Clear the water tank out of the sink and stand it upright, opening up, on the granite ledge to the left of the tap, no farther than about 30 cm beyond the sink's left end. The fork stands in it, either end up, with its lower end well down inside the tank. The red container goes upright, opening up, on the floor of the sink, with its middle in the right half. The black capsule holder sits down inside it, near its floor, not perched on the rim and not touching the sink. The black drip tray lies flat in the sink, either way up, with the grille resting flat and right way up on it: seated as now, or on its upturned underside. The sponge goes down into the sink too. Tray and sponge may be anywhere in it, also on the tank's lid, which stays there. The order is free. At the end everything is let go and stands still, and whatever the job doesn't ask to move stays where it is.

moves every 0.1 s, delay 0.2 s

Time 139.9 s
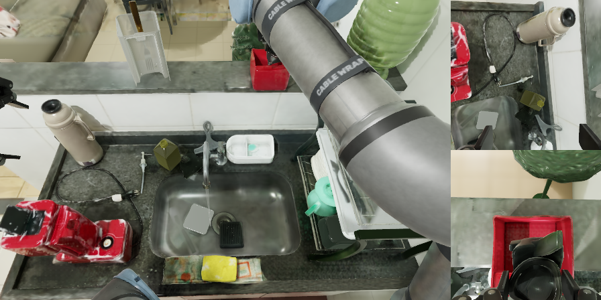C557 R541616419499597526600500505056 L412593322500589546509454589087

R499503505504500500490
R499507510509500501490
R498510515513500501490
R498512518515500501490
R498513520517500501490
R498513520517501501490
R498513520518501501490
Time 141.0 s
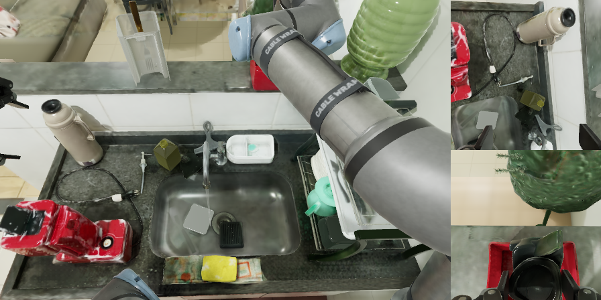C557 R541622427498587550600500504056 L412593322500589546509454589087

R499516500530500501490
R499516495524500501490
R499516492517500501490
R499513492510500500490
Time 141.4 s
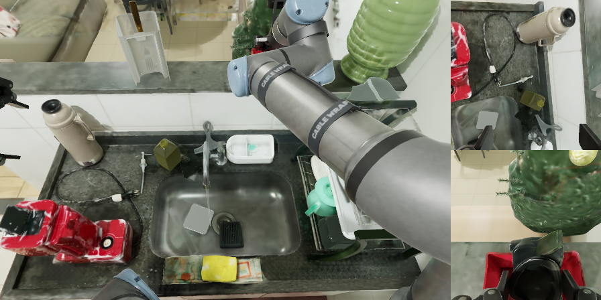C557 R541626429497574568600500504056 L412593322500589546509454589087

R499513491501500500490
R499512491494500500490
R499512492490500500490
R499512491484500500490
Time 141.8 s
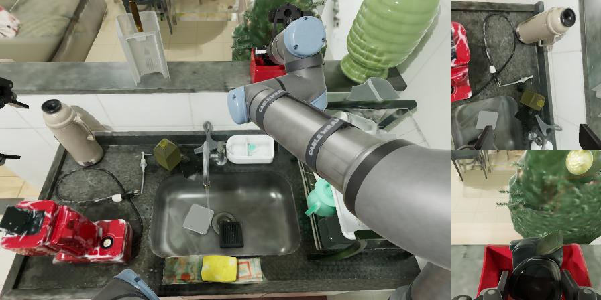C557 R541629427497569573600500504056 L412593322500589546509454589087

R499510492480500499490
R500508493481500499490
R500508494477500499490
R500509495474500499490
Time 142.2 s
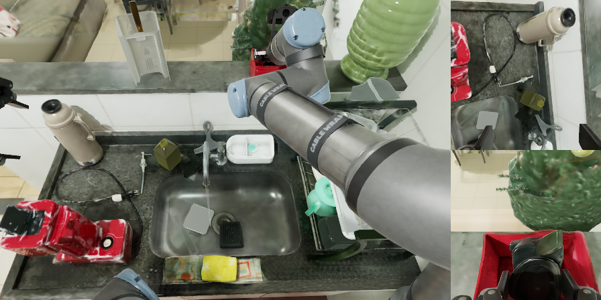C557 R541631425498578563600500504056 L412593322500589546509454589087

R500511496471500499490
R500510496470500499490
R500508497476500500490
R500508496478500500490
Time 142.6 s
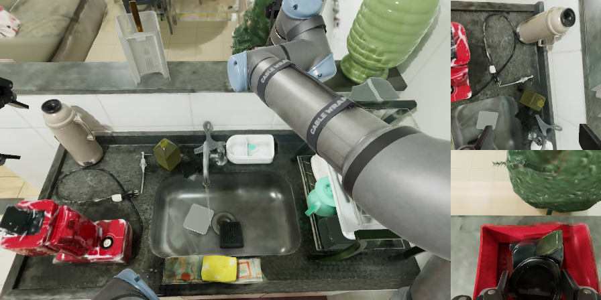C557 R541633424499589545600500504056 L412593322500589546509454589087

R500507496480500500490
R500507497481500499490
R500507497483500499490
R500507498486500499490
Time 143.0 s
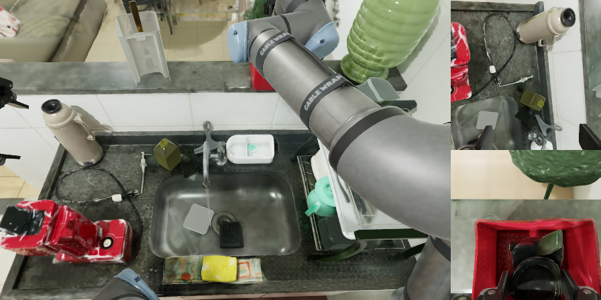C557 R541635423499596528600500504056 L412593322500589546509454589087

R500506498489500500490
R499506499491500500490
R499506499493500500490
R499507500493500500490
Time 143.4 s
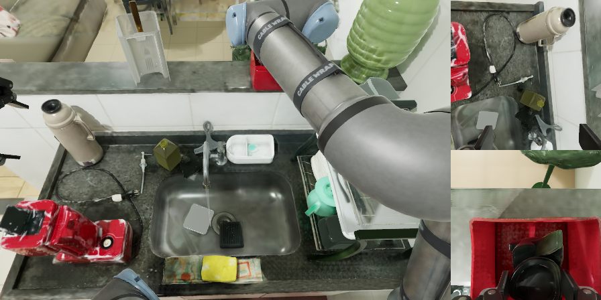C557 R541636422500599517600500504056 L412593322500589546509454589087

R499507500494500500490
R500507500494500500490
R500507500494500500490
R500506500494500500490
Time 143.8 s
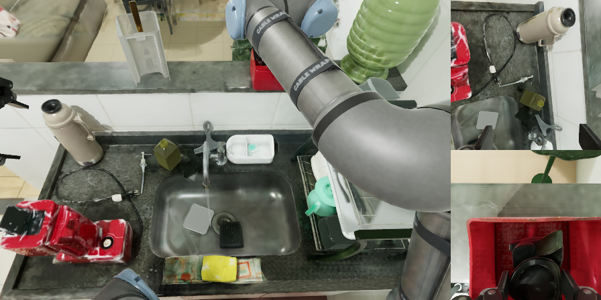C557 R541637422500599512600500504056 L412593322500589546509454589087

R500506500494500500490
R499506500495500500490
R499505500496500500490
R499504500
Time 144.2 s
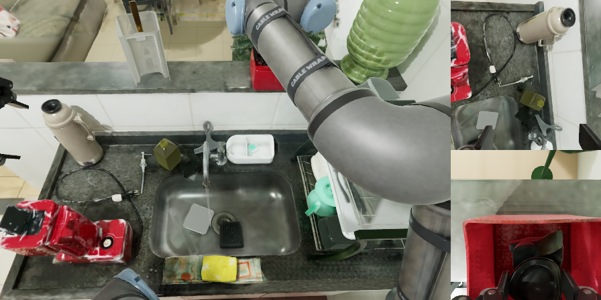C557 R541638422500600508600500504056 L412593322500589546509454589087

R499503500
R500503500
R500503500
R500502500
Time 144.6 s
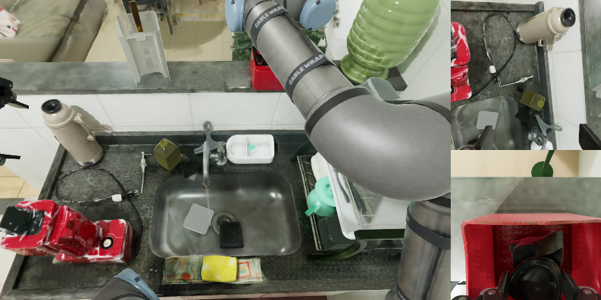C557 R541638422500600506600500504056 L412593322500589546509454589087

hold
hold
hold
hold
